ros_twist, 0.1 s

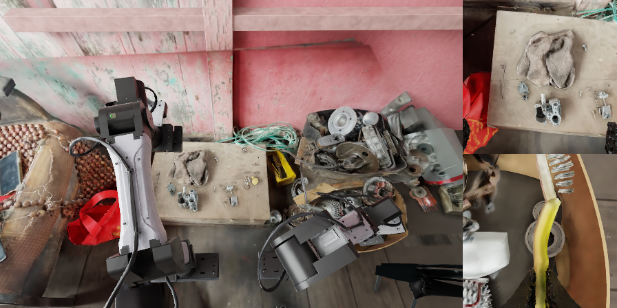R 91 -431 76, 10 -57 -81, -99 -7 -7, 9. L 277 214 328, 44 -1 -90, 0 -100 1, 93. Camera -103 36 872, 53 -2 -85, -3 -100 1

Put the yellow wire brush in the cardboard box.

right_twist: {linear: {x: -0.018, y: -0.013, z: -0.138}, angular: {x: 0.50, y: 0.20, z: -0.07}}
right_gripper: {position: 0.000}
left_twist: {linear: {x: 0.000, y: 0.000, z: 0.000}, angular: {x: 0.00, y: 0.00, z: 0.00}}
left_gripper: {position: 0.094}
